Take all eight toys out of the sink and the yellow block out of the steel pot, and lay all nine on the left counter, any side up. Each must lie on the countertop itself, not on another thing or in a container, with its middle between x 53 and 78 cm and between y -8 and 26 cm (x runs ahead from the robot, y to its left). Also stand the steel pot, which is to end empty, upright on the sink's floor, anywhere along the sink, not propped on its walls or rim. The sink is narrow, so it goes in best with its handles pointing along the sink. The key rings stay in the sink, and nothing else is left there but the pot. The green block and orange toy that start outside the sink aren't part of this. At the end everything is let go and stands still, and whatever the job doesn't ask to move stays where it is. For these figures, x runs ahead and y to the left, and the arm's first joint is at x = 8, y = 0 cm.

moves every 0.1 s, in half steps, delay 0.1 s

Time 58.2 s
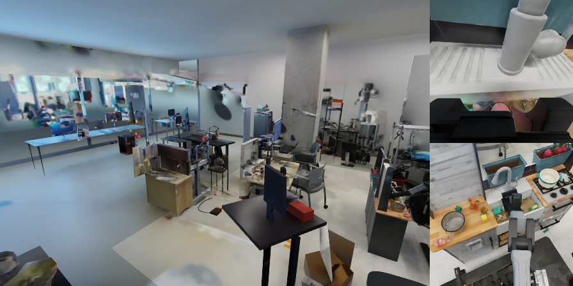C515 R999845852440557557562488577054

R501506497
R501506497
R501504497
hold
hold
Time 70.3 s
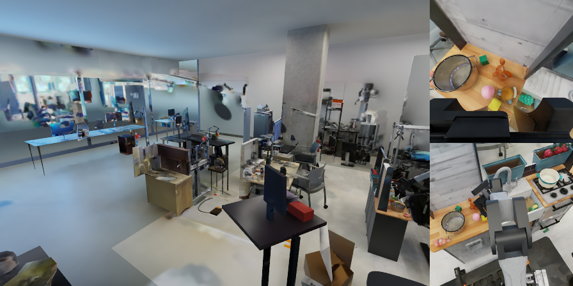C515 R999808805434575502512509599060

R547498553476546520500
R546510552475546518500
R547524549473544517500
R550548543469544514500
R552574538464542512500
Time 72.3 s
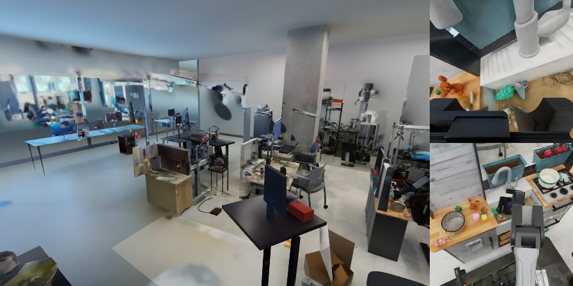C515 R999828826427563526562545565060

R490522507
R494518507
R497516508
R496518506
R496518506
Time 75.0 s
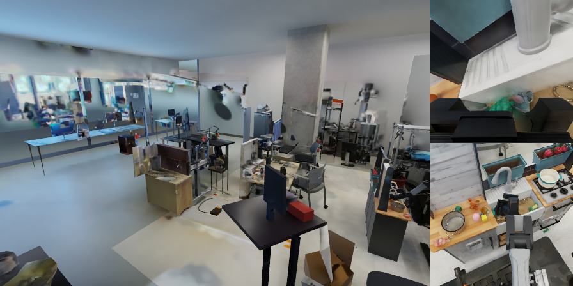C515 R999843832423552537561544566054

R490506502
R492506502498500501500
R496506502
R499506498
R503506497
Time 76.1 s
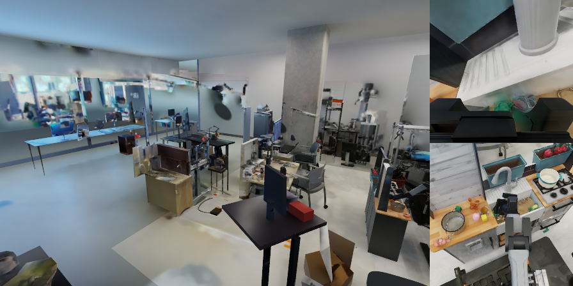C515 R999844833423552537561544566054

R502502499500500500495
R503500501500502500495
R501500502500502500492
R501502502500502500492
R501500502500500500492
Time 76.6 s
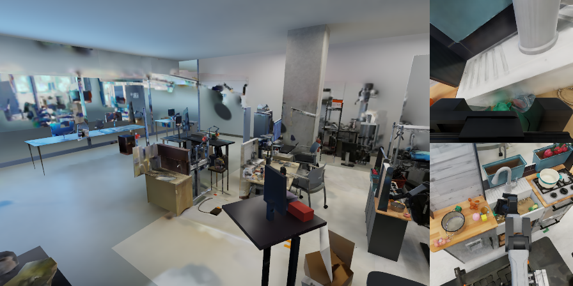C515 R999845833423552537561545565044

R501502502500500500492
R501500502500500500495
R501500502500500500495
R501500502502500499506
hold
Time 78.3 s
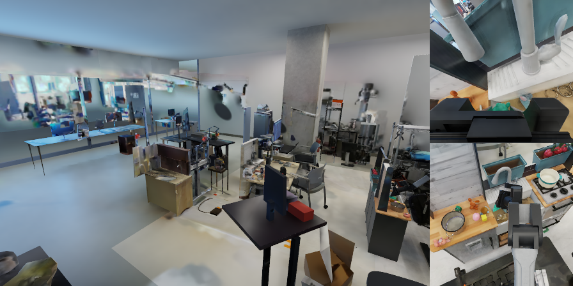C515 R999815831424554537563545564040

R517356494511496510500
R522362472509496509500
R515390442507496510500
R501404431509496511500
R493428422508496512500
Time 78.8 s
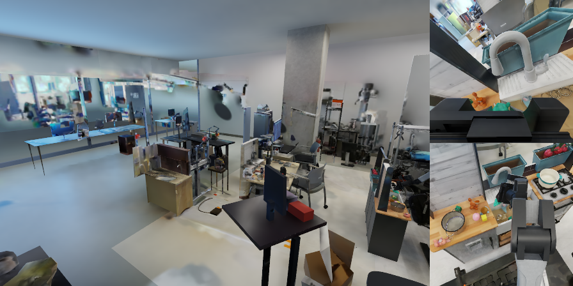C515 R999793826422547540560544566040

R484462413504498509500
R478484409504498509500
R479494411504500509500
R491488438501502506500
R496482443502504508500
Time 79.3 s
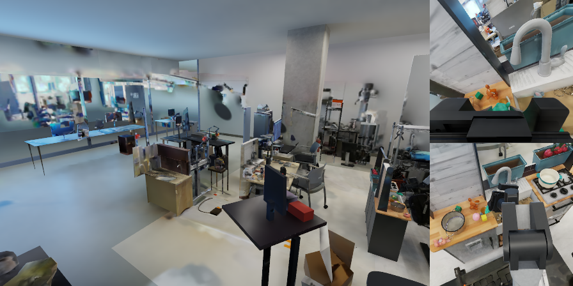C515 R999796808418544538556545569040

R492476440507506510500
R493482426507506510500
R491482438503502505500
R496486443501502506500
R498486448503504507500
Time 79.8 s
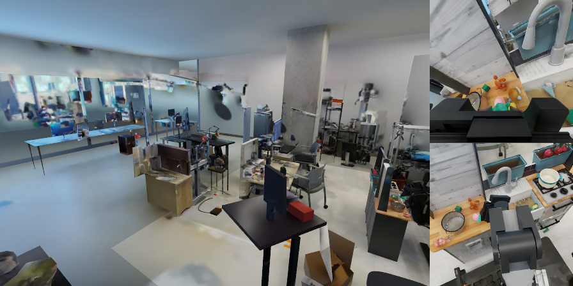C515 R999799796417540538555546570040

R501496440503506505500
R501510429
R494532434
R495554445
R501572455492504497500
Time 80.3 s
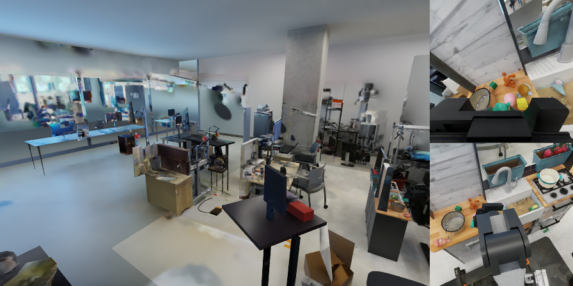C515 R999801785415534541553545572040

R509556467491504495500
R500538487495504498500
R492522502
R485520507
R488512503
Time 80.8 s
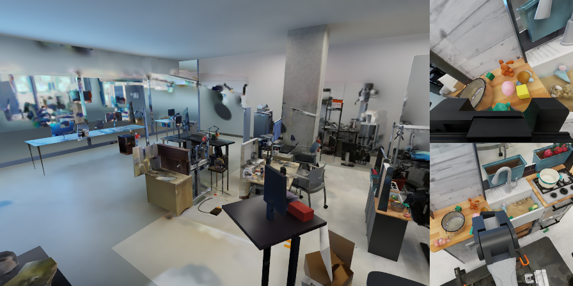C515 R999813781417539540555546569040

R488506503
R488502503
R488506503
R491508500
R495512498
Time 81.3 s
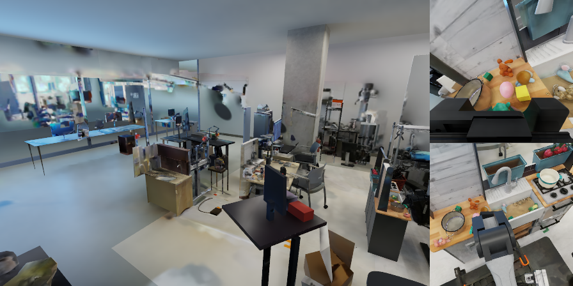C515 R999816783417538541555546569040

R495514498
R497514497
R500508496
R502502495
R504500494
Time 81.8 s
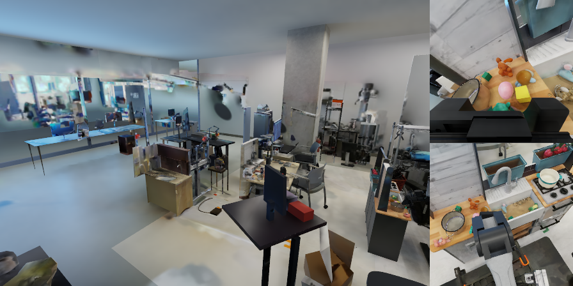C515 R999818784417538541555546570040

R504500494
R504500494
R504502494
R503504492
R506504493
R506504493
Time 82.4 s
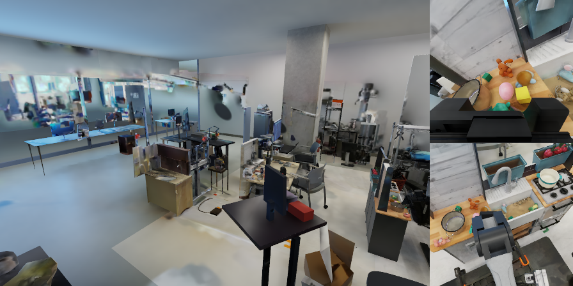C515 R999817784417537541555546569040

R506506493
R506506493
R506506493499500498520
R505506491499500498520
R504504494499500498513
R502504495
R502504495
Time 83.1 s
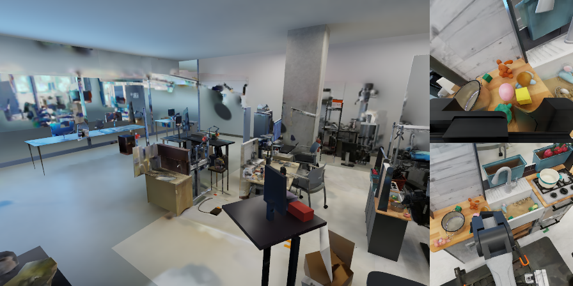C515 R999817784417536542555546570061

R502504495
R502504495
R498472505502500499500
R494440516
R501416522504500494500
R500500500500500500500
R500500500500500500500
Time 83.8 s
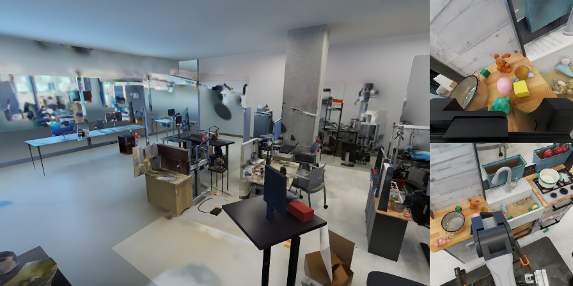C515 R999818782419543540558546567061

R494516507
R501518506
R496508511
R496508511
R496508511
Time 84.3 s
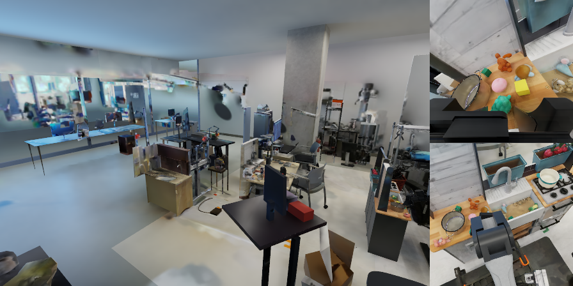C515 R999818781419543540558546568061

R496508511
R496508511
R498502510
R497498508
R500498509
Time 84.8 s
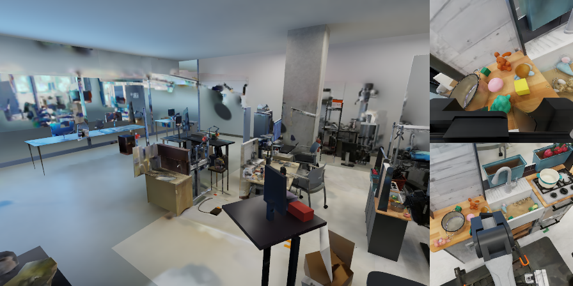C515 R999820781419544539558546567061

R499498507
R501498506
R500498504
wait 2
R495474513503500503500
R490450527505500506500
R497426532504502505500
R502402539504502505500
R519394560507502497500
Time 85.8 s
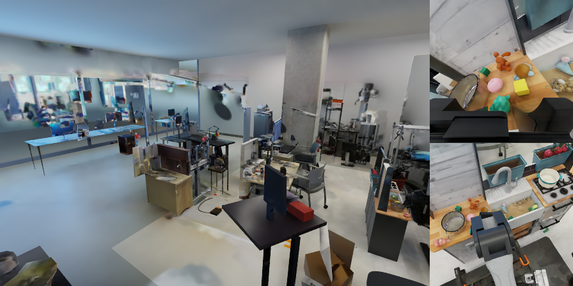C515 R999819781420546539559546566061

R524388577511500491500
R519392579514496492500
R514408588519494489500
R511422596519492485500
R509430591520492486500
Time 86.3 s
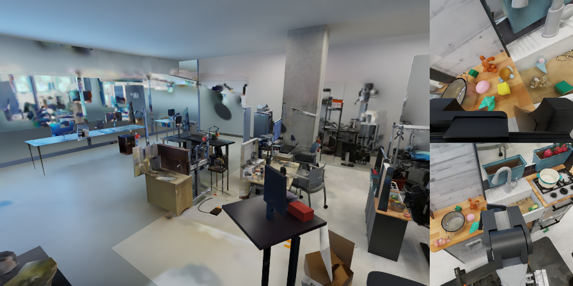C515 R999815791431562537569539561061

R508430600521494484500
R511436605520494477500
R502434596523494483500
R508448600524496480500
R522474596517498470500
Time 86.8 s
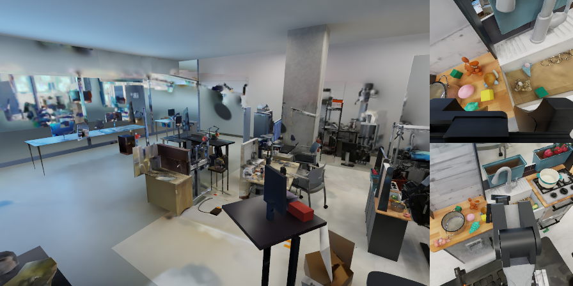C515 R999814803443574535573526563061

R519482579515498475500
R525496583513498472500
R530504585509498467500
R522498582512498473500
R525496588514498474500
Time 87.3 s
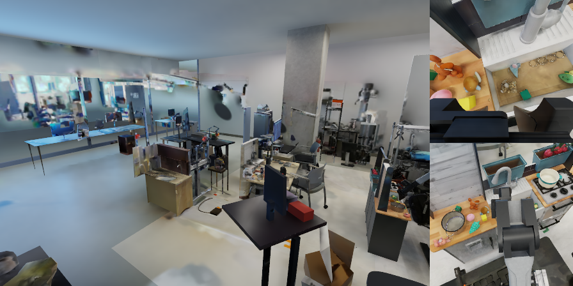C515 R999820814460586532576511564061

R525496588512498474500
R522496587511498477500
R518488569513500485500
R515484561513500490500
R511480557511498491500
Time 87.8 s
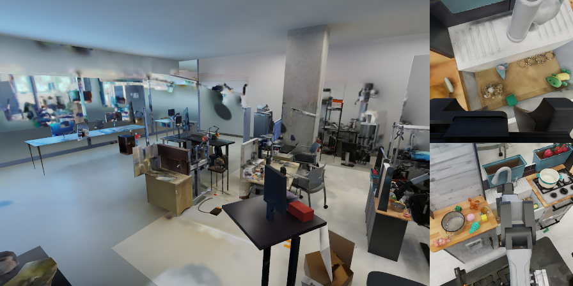C515 R999827824475592532577498564061

R506480557512498492500
R506480552511498495500
R507476545509498496500
R505478540510498498500
R503478536511498499500
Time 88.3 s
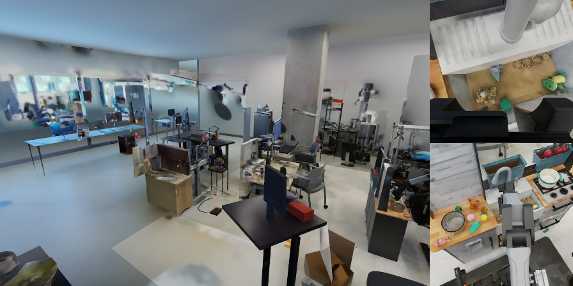C515 R999829828480593532576494565061

R502480532509498500500
R500482533509500500500
R500478533509500500500
R501472530507500501500
R500468529508500503500
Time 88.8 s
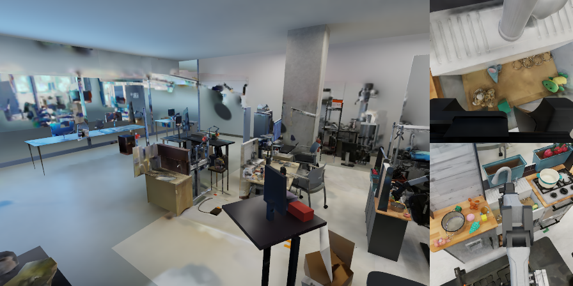C515 R999832829481593532576493565061

R498466529508498503500
R498464529508498503500
R495464528510498502500
R497468523508500503500
R497472517505500502500
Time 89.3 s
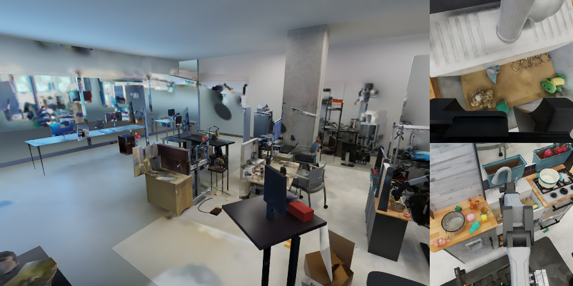C515 R999832831481592533576492565061

R494474516505500502500
R493474514505500502500
R492476512
R493480510
R493480508
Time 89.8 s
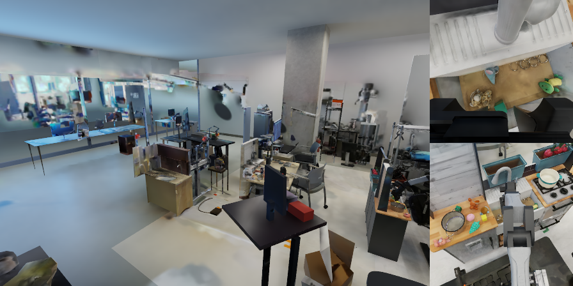C515 R999831832481592534576491565061

R493480508
R494484507
R495488504
R496494502
hold
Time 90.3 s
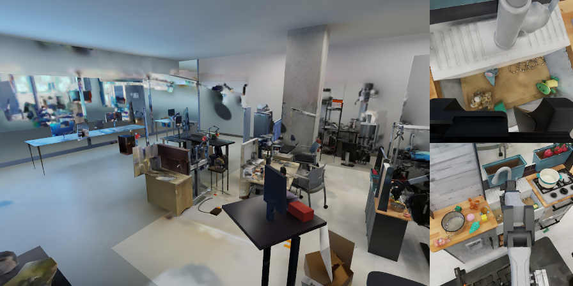C515 R999828833480591536576491565061

hold
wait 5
R502512495498492501495
R505524491496484500495
R505536487493472499492
R506550484489462496500
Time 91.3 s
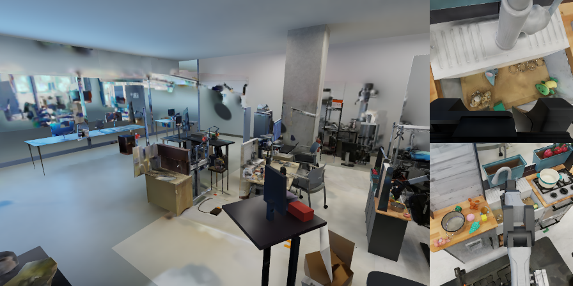C515 R999828833480591535574490567054

R511562480487460495500
R516580477488462492500
R524594465484470490500
R527600459482478490500
R523592463484486494500
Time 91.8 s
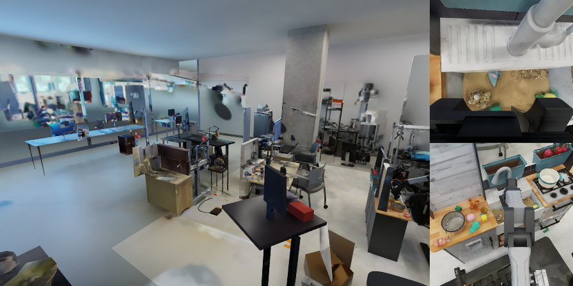C515 R999830834476592530558489581049

R519582469488492497500
R518576472488494499500
R518576472488496499500
R518578472489496496500
R518578472489498496500
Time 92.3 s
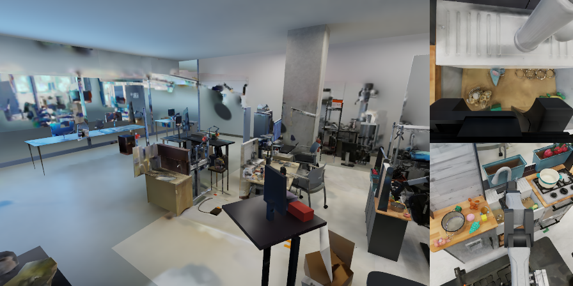C515 R999833834475593528555490583049

R518574472489498496500
R520568471489498496500
R518564472489498496500
R518564472489498496500
R518564472489498496500
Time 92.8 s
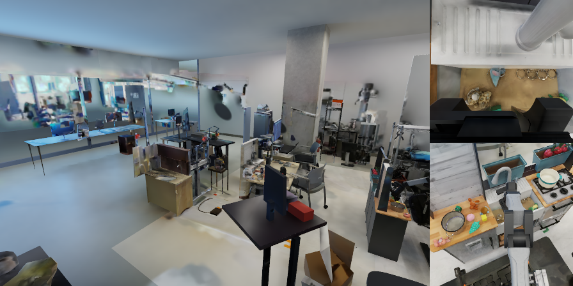C515 R999834834475593528555489583049

R522564470489498496500
R519560469489498496500
R514542478492500497500
R510522484
R505508491
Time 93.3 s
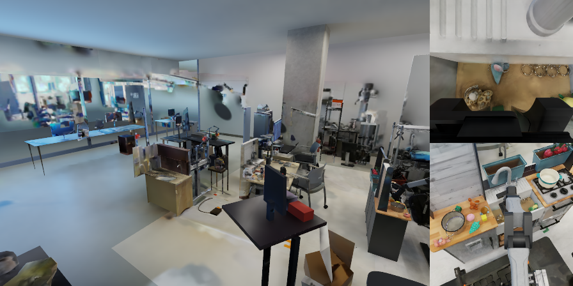C515 R999841831477594525555491583049

R503502497
hold
R499494503
R499494503
R498494501
R497494503
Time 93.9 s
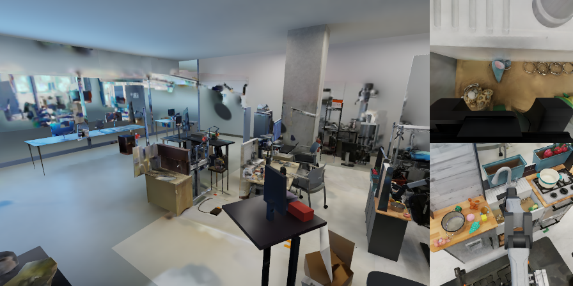C515 R999843830477594524555492583049

R497492503
R495490504
R495492504
R495492504
R495492504
R495492504
R495492504
R496492506
R495492504
R495492504501500502495
R495494503501498502495
R495494503501498502492
R495494503501498502492
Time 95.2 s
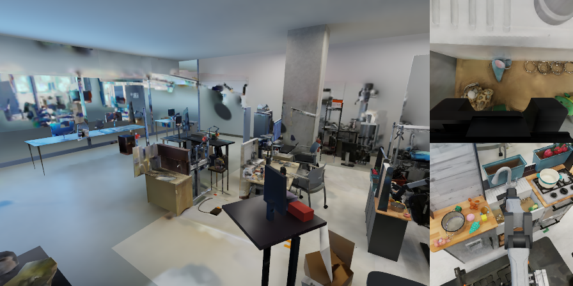C515 R999843830477595523555492583042

R495494503501498502492
R495496503501498502492
R495496503501498502492
R495496504503500501492
R495496504503500501495
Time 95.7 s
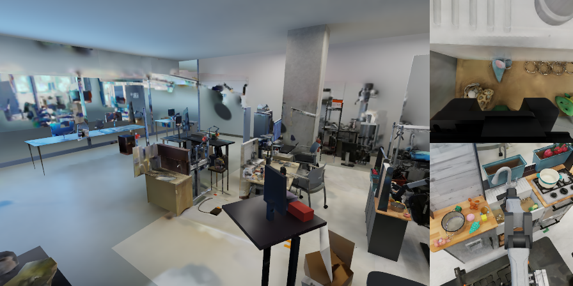C515 R999843830477595523554493584028

R497496503501500502495
R496496502500500500506
R496496502
R497496503
hold
R501502497
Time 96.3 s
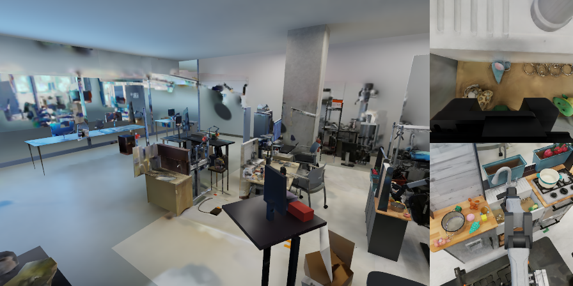C515 R999842831476594524554492584027

R500504496
R501506497
R503508497
R504508494
R504510494
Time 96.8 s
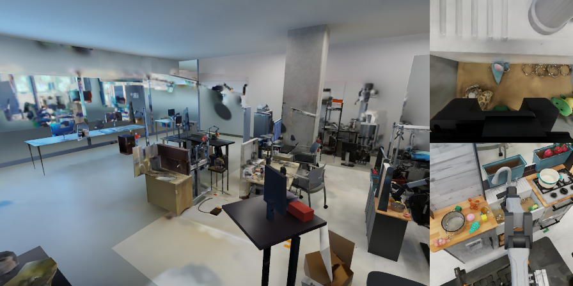C515 R999841831476594524554492584027

R504510494
R504510494
R504510494
R504508494
R504508494
R505508496
R505508496
R505508496
R504508494
R504508494
R504508494
R494478507503500501500
R487446519505500502500
R481422522506500504500
R475398531509500505500
R452362529513502509500
R451368531516502510500
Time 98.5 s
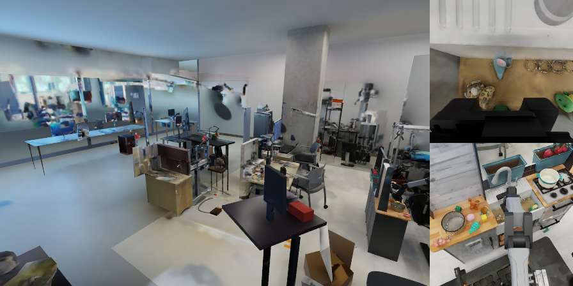C515 R999840829479596520554494584027

R437352520517500512500
R424360482514500511500
R412368448511500510500
R413384439511502510500
R418396445511502510500
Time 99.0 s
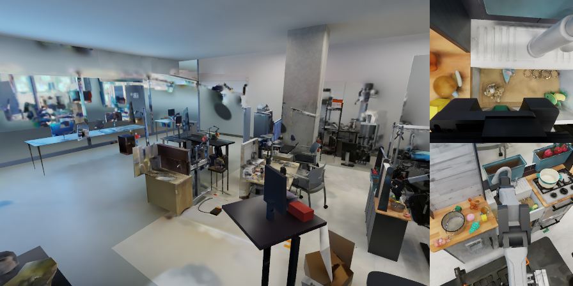C515 R999822824474594523554494584027

R433406456510506508500
R456420476510508507500
R458420480512508508500
R454416473513508509500
R447410465513506509500
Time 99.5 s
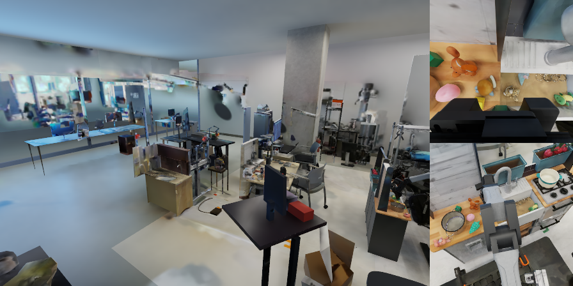C515 R999814812473593524554494584027

R445414470513504509500
R440412466512504512500
R446414463512504512500
R446412459512506512500
R454418471511506510500
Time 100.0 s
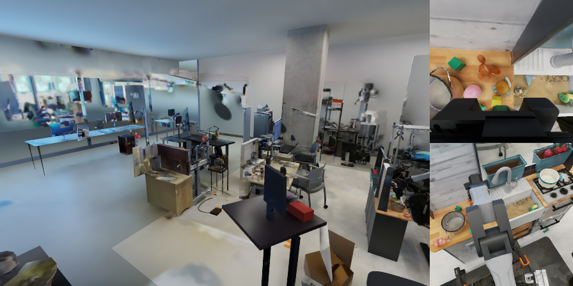C515 R999807801471592526554494584027

R449416466512506512500
R448416462512506512500
R446414454511506510500
R453418464509504511500
R451416461509504511500
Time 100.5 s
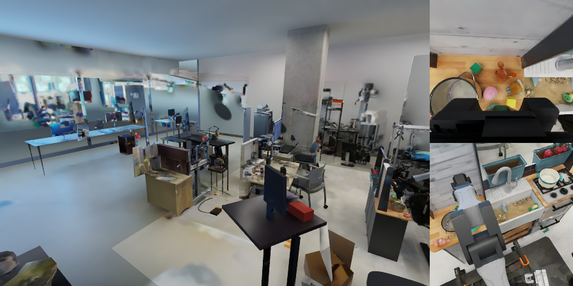C515 R999801791469591528555493584027

R449412460510506513500
R443404458513506514500
R445404470514506516500
R438398467513504518500
R436394466513506518500
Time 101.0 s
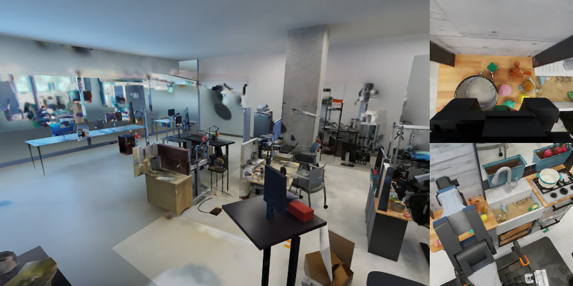C515 R999798779469591528554492584027

R431388461514506520500
R436394470514506520500
R437398463512504521500
R438400460511506519500
R435398455511506519500
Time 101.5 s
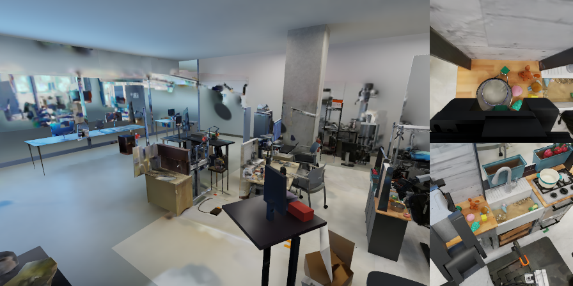C515 R999791769467590530555492583027

R440408466511506519500
R441426459509504516500
R447442452508506512500
R440452446508506512500
R455474455506506508500
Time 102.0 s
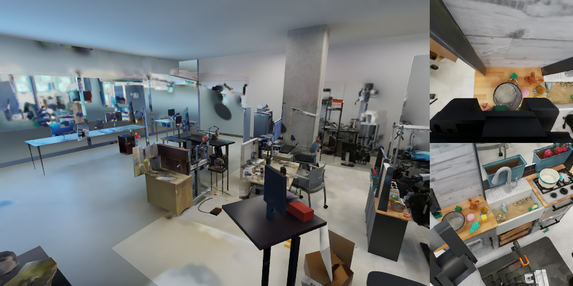C515 R999779759461586534556493583027

R460506450505504506500
R462526451504506505500
R459536449504506505500
R471548461504506505500
R480556472504504505500
